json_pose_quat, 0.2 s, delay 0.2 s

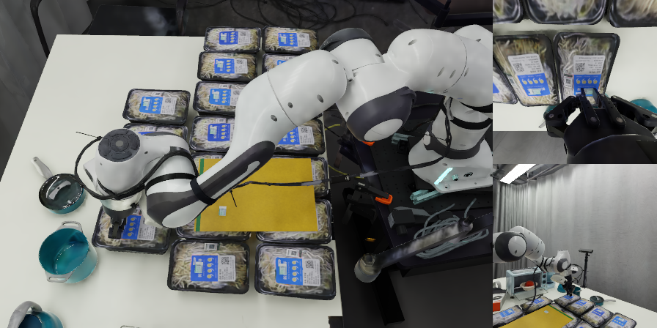R 801 239 92, 23 0 -97, 0 100 0, 25. Camera 485 667 1036, 2 -54 -84, -100 -4 0
{"arm": {"position": [0.801, 0.239, 0.092], "rotation": [0.116, -0.001, 0.993, 0.000], "gripper": 0.025}}

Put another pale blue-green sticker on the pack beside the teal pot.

{"arm": {"position": [0.799, 0.235, 0.105], "rotation": [0.115, 0.001, 0.993, -0.001], "gripper": 0.041}}
